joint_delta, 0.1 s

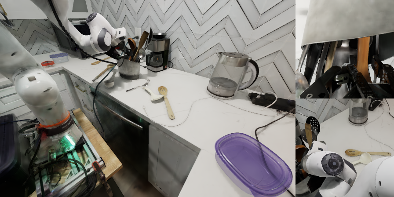R joints 3 -16 9 -152 -17 186 28, 555 148 164, 71 16 -69, -9 99 13, 31. Camera 42 -592 411, 55 60 -58, 73 -68 0

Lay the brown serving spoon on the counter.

R477500520495497522511499
